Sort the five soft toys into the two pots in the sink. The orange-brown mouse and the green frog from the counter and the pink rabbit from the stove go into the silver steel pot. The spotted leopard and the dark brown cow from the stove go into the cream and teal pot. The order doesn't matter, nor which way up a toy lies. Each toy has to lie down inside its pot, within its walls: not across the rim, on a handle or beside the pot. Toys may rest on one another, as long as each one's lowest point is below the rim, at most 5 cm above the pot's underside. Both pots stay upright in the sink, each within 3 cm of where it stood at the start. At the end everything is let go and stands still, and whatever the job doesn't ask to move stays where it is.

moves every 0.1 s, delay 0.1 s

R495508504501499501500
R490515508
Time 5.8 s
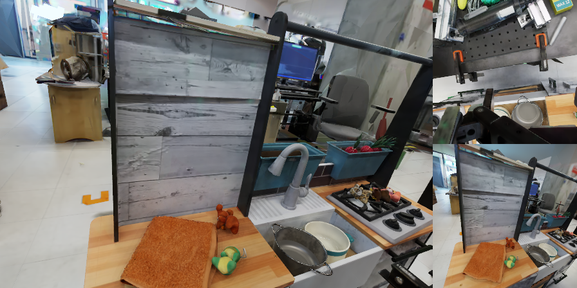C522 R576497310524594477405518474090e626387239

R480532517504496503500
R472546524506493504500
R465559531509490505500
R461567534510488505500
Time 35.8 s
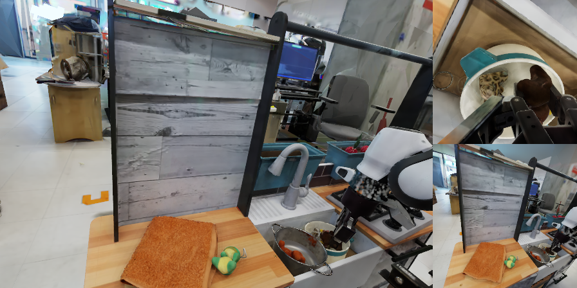C522 R600616369485599498446490417032e645460313

R492513508
R494507506500500501471
R495504505500500501471
R496503504500500501471
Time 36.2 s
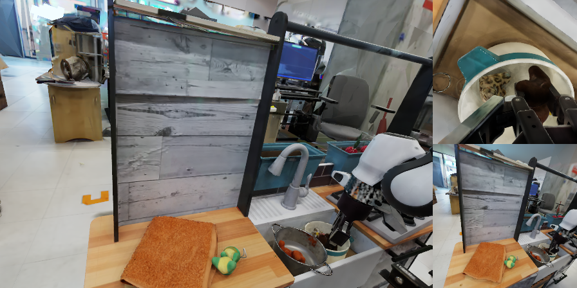C522 R599618370485599498445491417030e644463314

R495503503
R495503502
R496503501
R497502500
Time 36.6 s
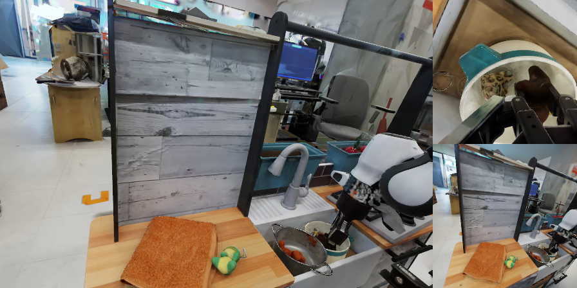C522 R599619371485599499445491417030e644464314

hold
hold
hold
hold
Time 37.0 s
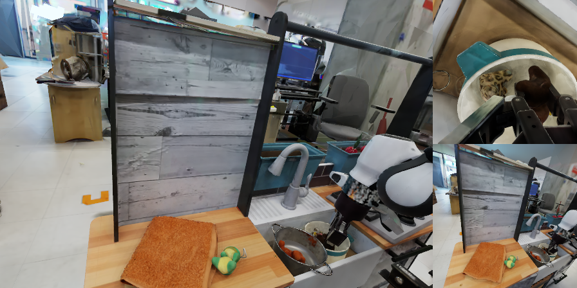C522 R598619371485599499445490417030e643464314

hold
R500499500500500500517
R500499500500500500517
R500499500500500500517
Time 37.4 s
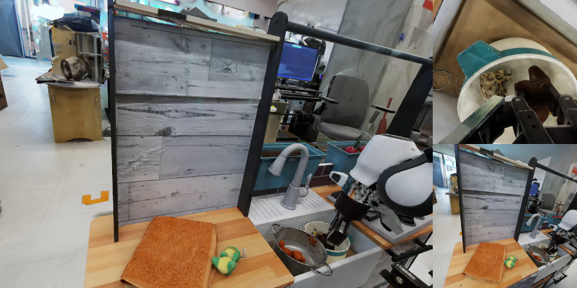C522 R598619371485599499446490417034e643464314

R500498499500500500508
R502491500
R503483500
R506466500
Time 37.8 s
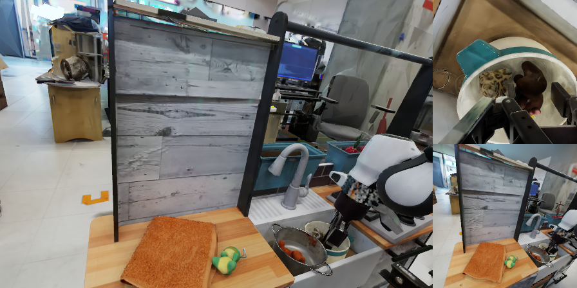C522 R598619371484599499446490417046e643464314

R509450498
R515430496499501499500
R521415492498501497500
R532409494497503496500
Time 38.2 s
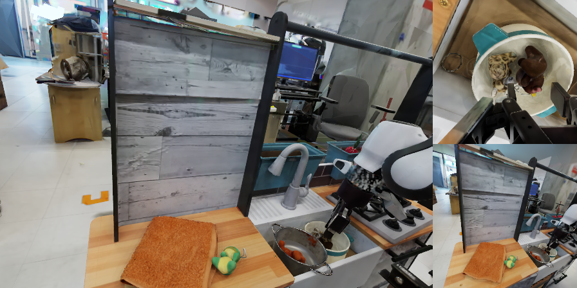C522 R598608375482598501445491417046e646456312

R542408496497504495500
R555420502497505494500
R565433508497506494500
R572454516497506494500
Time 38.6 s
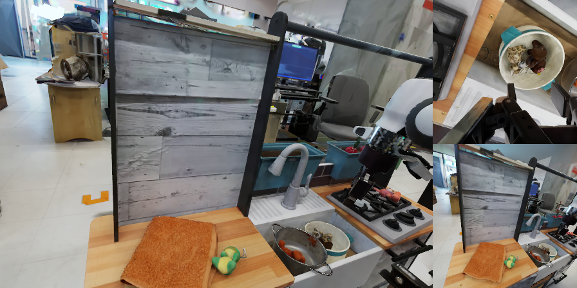C522 R609584380485599501440492420046e653438306

R575469523497507494500
R575481529498507494500
R574487536498508495500
R574491540498508495500
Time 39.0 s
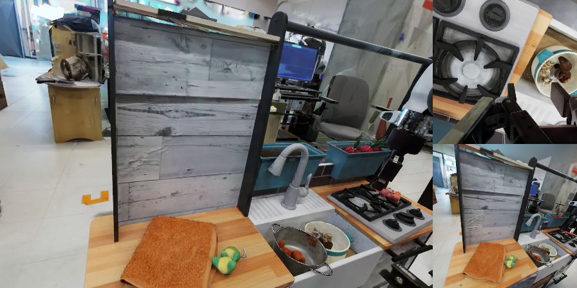C522 R632573388491600501434494425046e660433302

R574494544499508495500
R575498546499507495500
R575501547499507496500
R570508546499506497500
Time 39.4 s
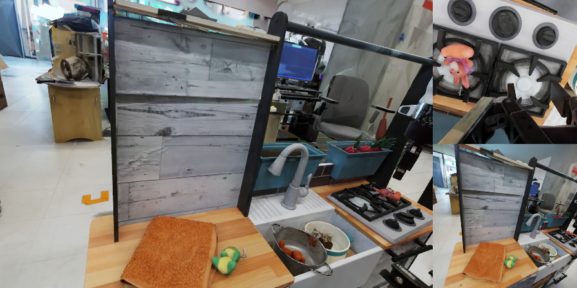C522 R654569400496600501428497430046e664437302

R566515544499505497500e500556518
R548524534499504498500
R532530525499502498500
R515525516
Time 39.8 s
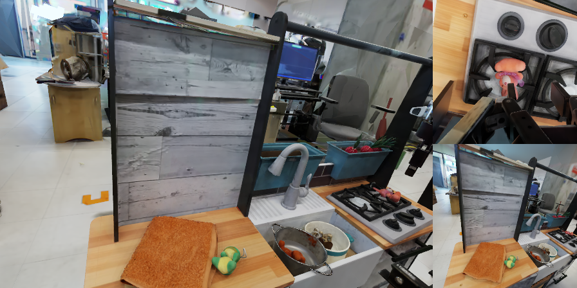C522 R673571410497600501425498434046e666448305

R507517511
R505508507
R505501505499501497500
R506499502499501497500
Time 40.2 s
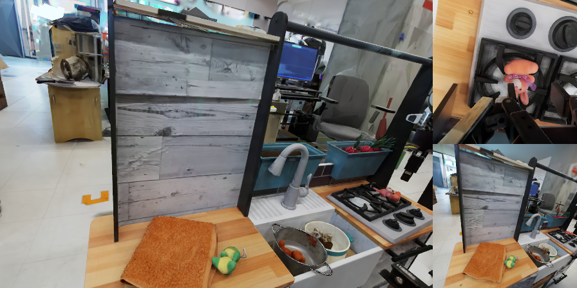C522 R674576413496600501425498434046e666455307

R506500501498501497500
R505501500
R503501500
R501502500
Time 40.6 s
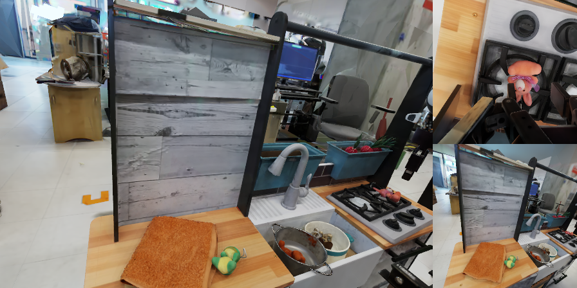C522 R675576413499600500425499434046e665456308

R500502499
hold
hold
hold
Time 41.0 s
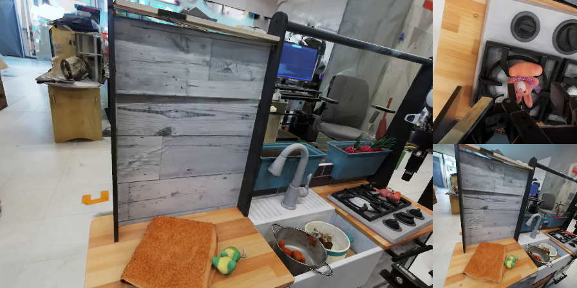C522 R676577413499600499425499434046e664456308

hold
hold
R500509499501501500534
R499519498501501500534
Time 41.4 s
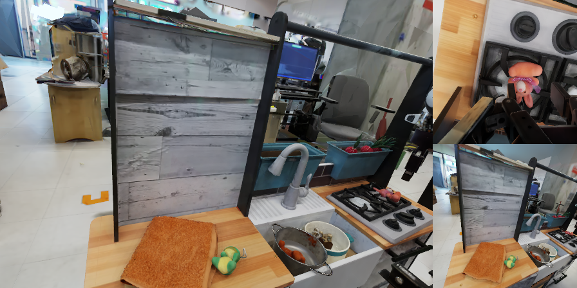C522 R676577413499600499424499435048e664457308

R499535498501502500530
R500548500501503500520
R500547504502502500511
R500542507503501500500
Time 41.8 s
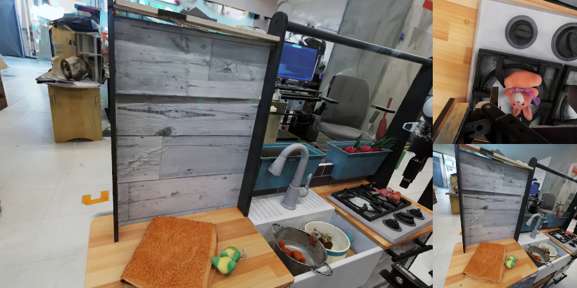C522 R675585411499600497423497437080e664461308

R501532509503501500500
R502524509503500499500
R503514509503500499500
R502507508503499499500
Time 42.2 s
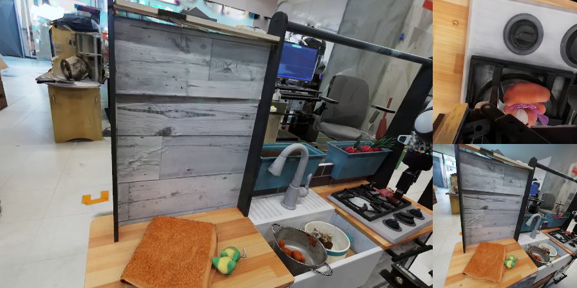C522 R675596411498600498422497438080e663470309

R502503508503499499500
R502501507
R502501505
R502502504
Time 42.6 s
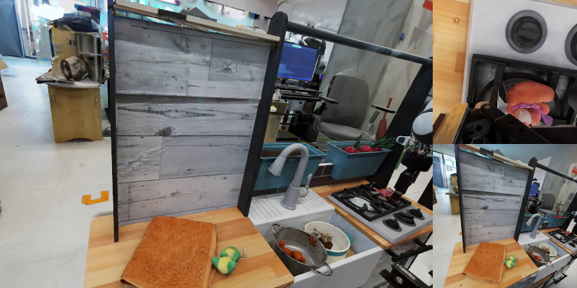C522 R675596412498600498422498438080e662472309

R502502503
R501502502
hold
hold
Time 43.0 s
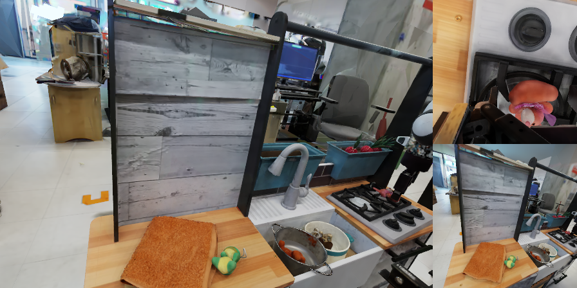C522 R675596413499600500422499438080e662472309

hold
hold
hold
hold
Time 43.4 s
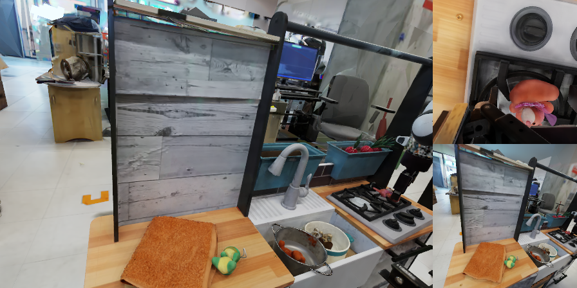C522 R675596413499600500422499437080e662472309

hold
hold
R500500499500500500460
R500500499500500500460
R500500499500500501460
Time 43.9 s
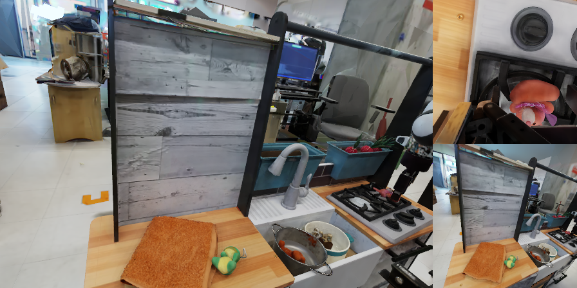C522 R675596413499600500422500437071e662472309

R500500499500500501460
R500500499500500501460
R500500499500500501460
R500500499500500501460
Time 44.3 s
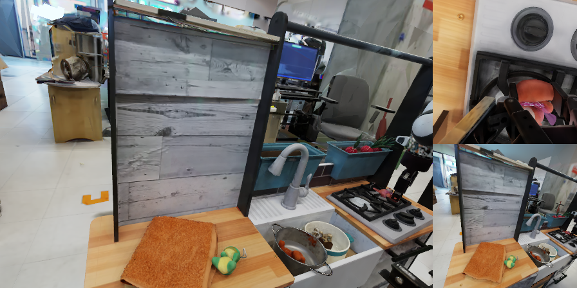C522 R675596413499600500422500437042e662472309

R500499499500500501460
R499490499500500501460
R498482500
R493464497500501500490
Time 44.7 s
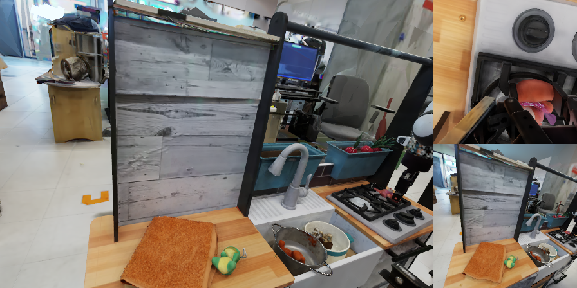C522 R676596413499600501422500437042e662472309

R489447494
R470444480499503500490
R454447466498505500490
R438463452498506499490
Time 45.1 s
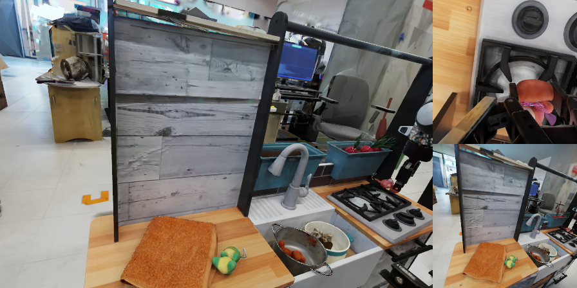C522 R671584414499600503422501438042e662461309

R429477441497506498490
R426488436498507497490
R427494435498508497490
R432495436499509496490
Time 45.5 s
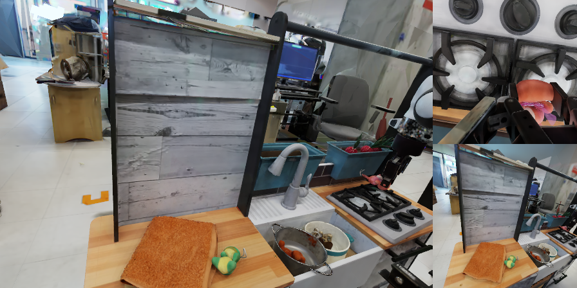C522 R651582404498600502419500441042e658447308

R436494438499509495490
R438493441500509495490
R438492443500509495490
R438492445501510495490e447463490
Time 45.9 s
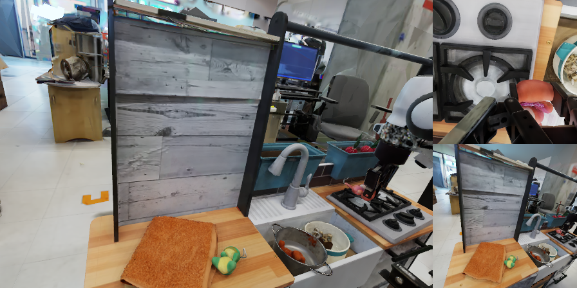C522 R628585389499600502416500446042e649439307

R438492447501510494490e444467489
R438492449501510494490
R437492450501509495490
R438493452502509496490
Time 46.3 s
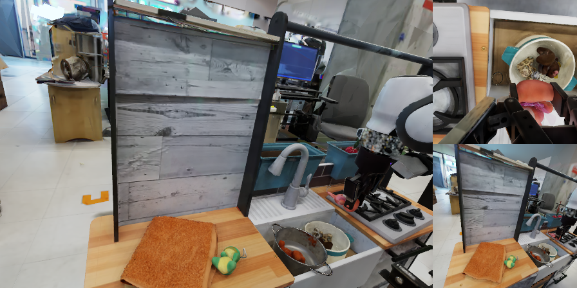C522 R606586375502600502412502453042e634433307

R439495453502509496490
R440500454502508496490
R441504455502508496490
R452514463502507496490
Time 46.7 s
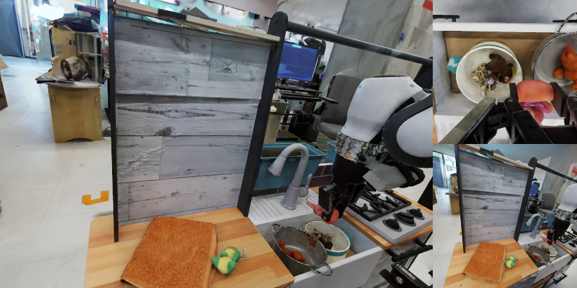C522 R584589361504600502409504459042e619432304

R463524471502506497490
R482539485502505498490
R497550495502504498490
R504549504502503499490
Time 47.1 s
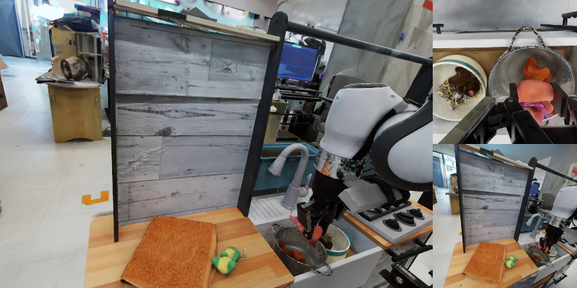C522 R572597351506600502408506462042e607436303

R505544508502503499490
R502536509
R499529509
R497518507
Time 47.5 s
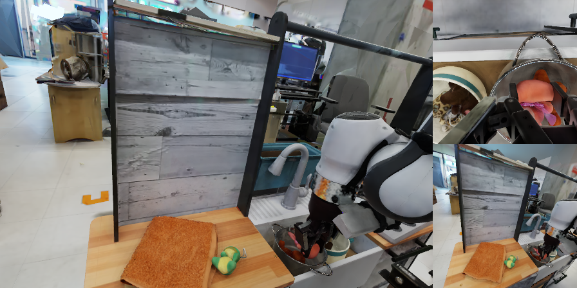C522 R575608351506600502407506463042e605445306

R497510506
R497504505
R497501504
R498501503
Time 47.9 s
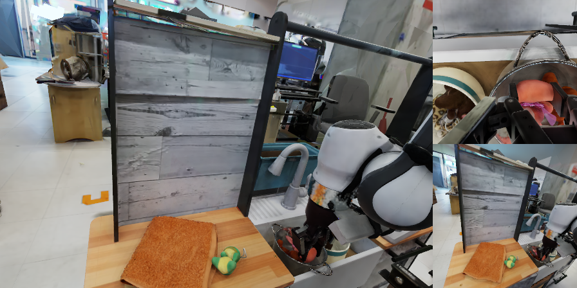C522 R574611352506600502407506464042e604449307

R498501502
hold
hold
hold
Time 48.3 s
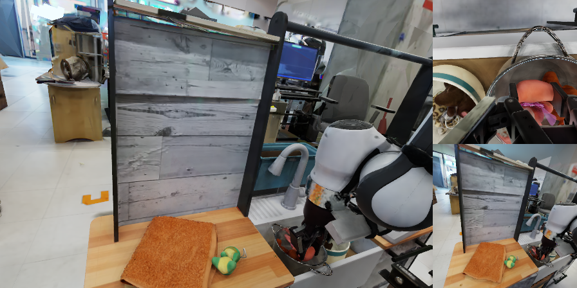C522 R573611353507600504407508465042e603449306

hold
hold
hold
R501499499499499500516
R501499499499499500516
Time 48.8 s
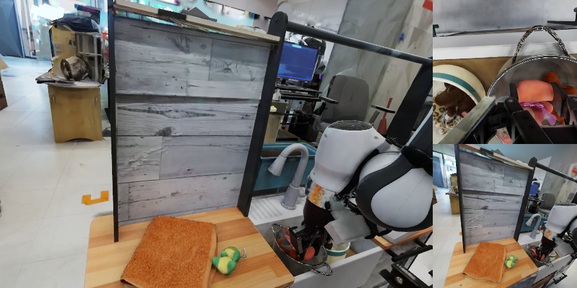C522 R574611353507600504407508465042e602449306

R501499499499500500516
R500499499499500500509
R500491499
R499483499
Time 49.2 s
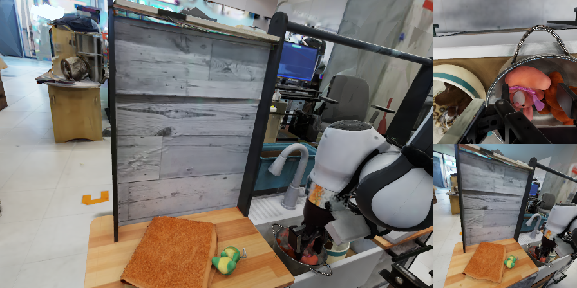C522 R574611353507600504407508465059e603449306

R497465498499502500500
R495449496499505500500
R483431489499517501500
R474420481499529502500
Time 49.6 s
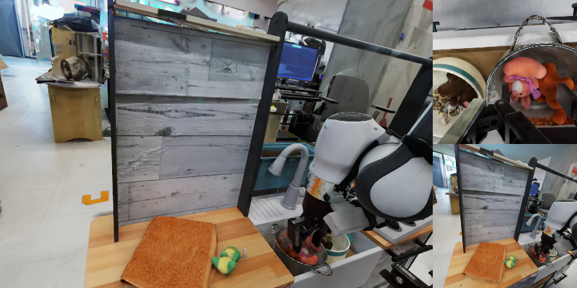C522 R572606355506600505406508467059e603445305

R460425472499538502500
R451435465498544502500
R444452461498546502500
R440465460498548503500
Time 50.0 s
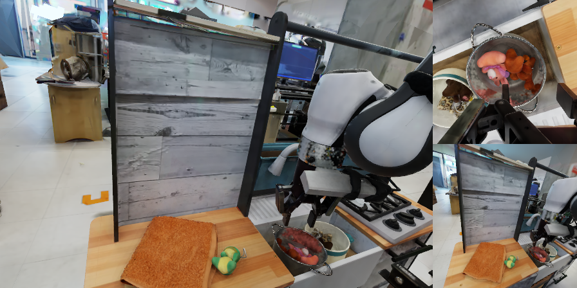C522 R558587352504600503400504504059e600432298

R437476462499549503500
R436482465499549502500
R437490470500544501500
R438496475500539501500
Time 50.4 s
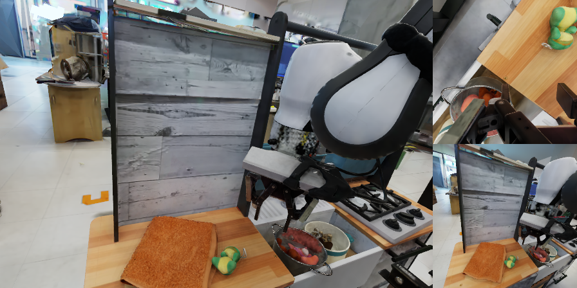C522 R534580339501600501416500554059e590428289

R455507484500527501500
R471518491500518500500
R488519499499510499500
R497515503499506499500
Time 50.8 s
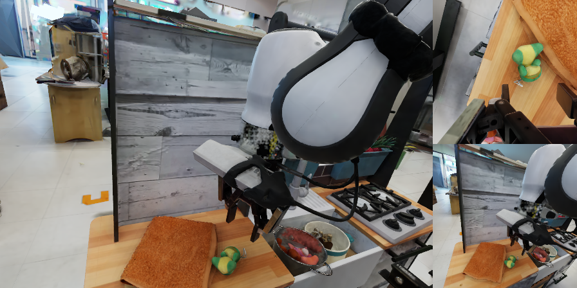C522 R522581334500600502429499570059e583430284

R499508504499504500500
R499502503499503500500
hold
hold
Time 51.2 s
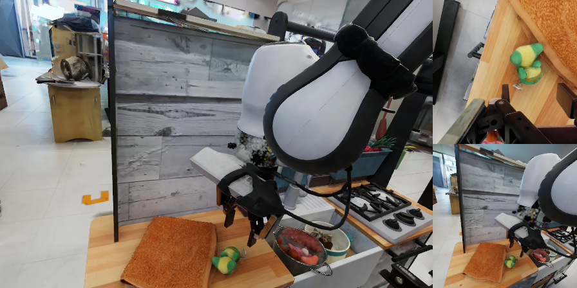C522 R522584335501600502431499572059e581433285

hold
hold
hold
hold
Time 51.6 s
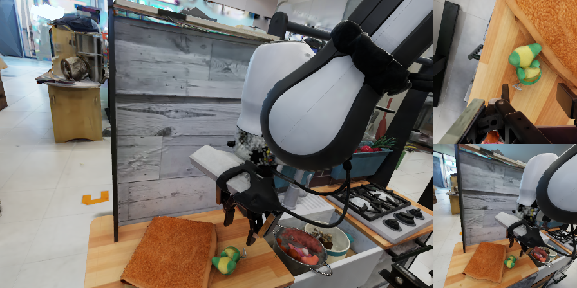C522 R522584335500600501432500573059e581433285

hold
hold
hold
hold
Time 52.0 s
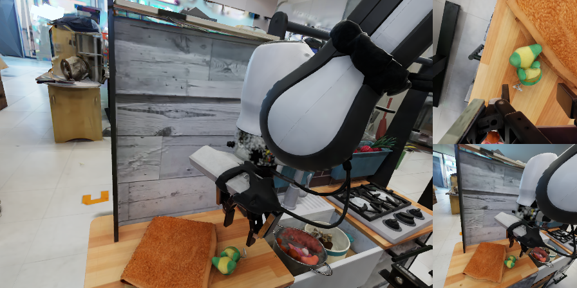C522 R522584335501600501432500573059e581434285

hold
R501510497503500502500
R501519494505501505500
R499535495509502508500
R499548495511504510500
R499546497508504508500
R498540498505503505500
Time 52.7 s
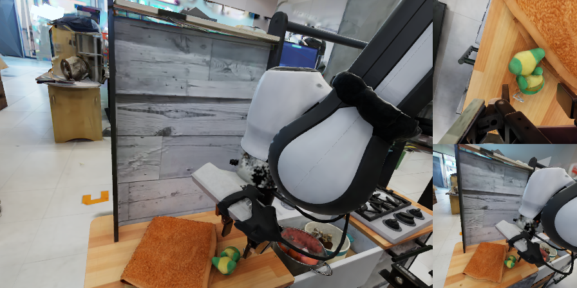C522 R522593334495600508433491573059e578439285

R496528501503502503500
R493519505502502503500
R492511505502502503500
R493506504502502503500
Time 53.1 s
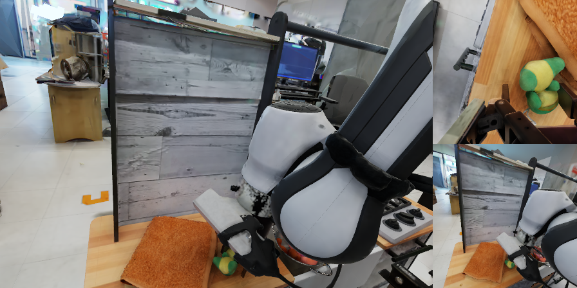C522 R522603334493599510433488573059e575446285

R494503502501502503500
R495501501501502502500
R496500501501502502500
R496500500501502502500
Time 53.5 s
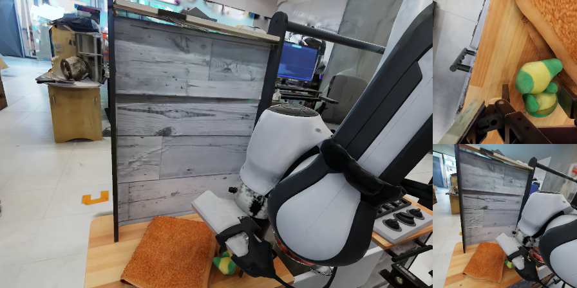C522 R522604334493599511433487573059e575448285

R497501499
R498501499
R499501498
hold
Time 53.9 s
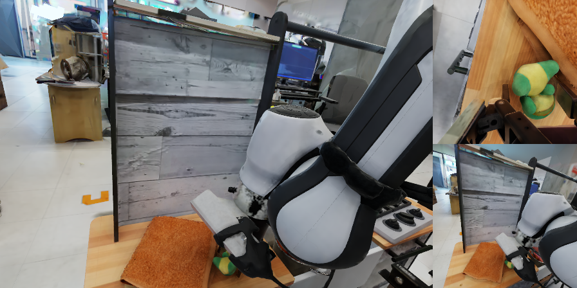C522 R521604335492599512435486574059e574448285

hold
hold
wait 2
R501499500500500500460
R501499500500500500460
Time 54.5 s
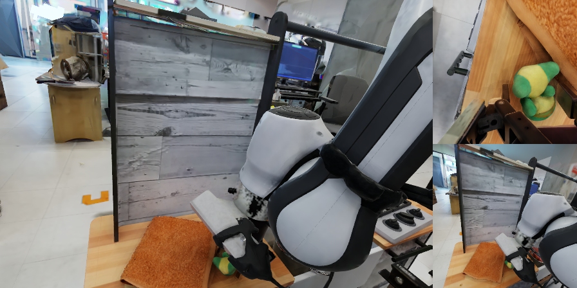C522 R521604334491599512435486574055e574449285

R501499500500500500460
R501499500500500500460
R501499500500500500467
R501499500500500500471
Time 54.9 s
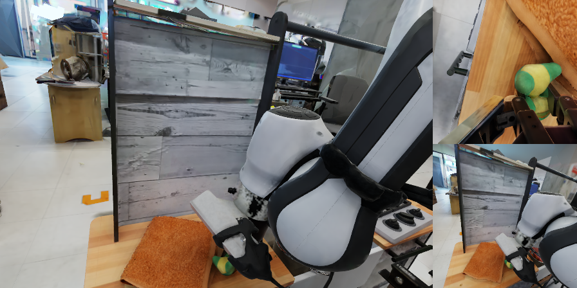C522 R520604334491599512435485574030e574448285

R501499500500500500471
R501498500500500500471
R502490499
R503481498
R509466498
R515453499500499500490
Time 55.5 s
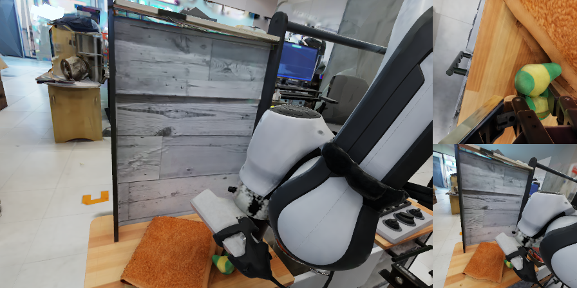C522 R520603335491599512435485574030e575447285

R535451507500497500490
R552455515500495500490
R569469523500493500490
R576481527499492501490
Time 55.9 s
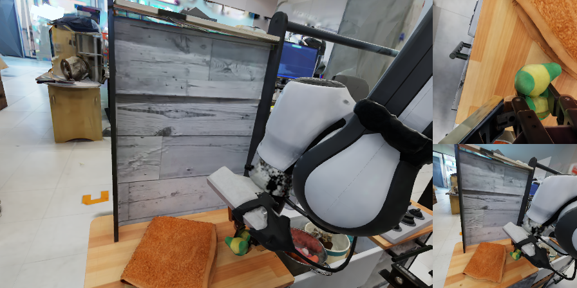C522 R528592339491599514434484573030e581438287

R576491528499491501490
R572496528499490502490
R566503529500490502490
R562507530500490503490
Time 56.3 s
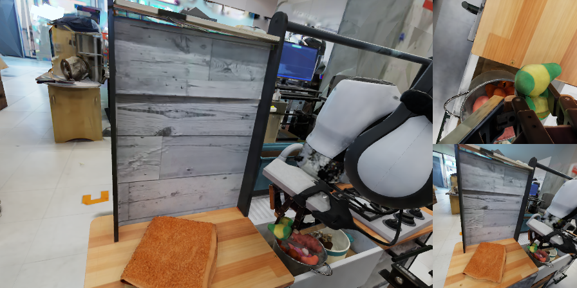C522 R553590349490599513430484569030e595433296

R547517527500491502490
R533528523500493502490
R511541517500494502490
R494551513501495502490
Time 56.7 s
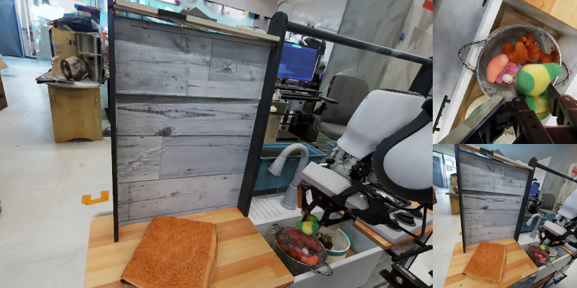C522 R571594357489599512426483565030e608436303

R485549511501496502490
R484545511501497502490
R487537512501497502490
R489532513
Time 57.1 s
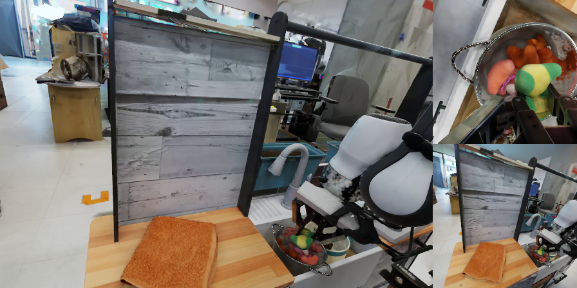C522 R570606358487598512425483564030e608447307

R492522512
R493514510
R494508508
R495506507
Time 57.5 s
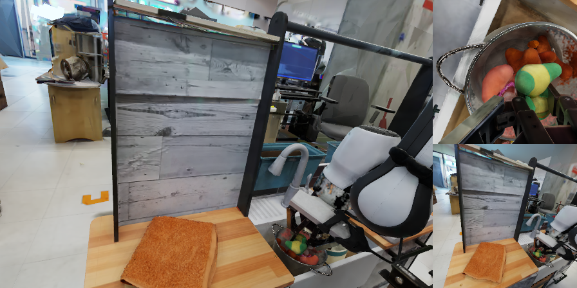C522 R568611359487598512425482563030e607452308

R495506505
R495506504
R496505503
R497504502
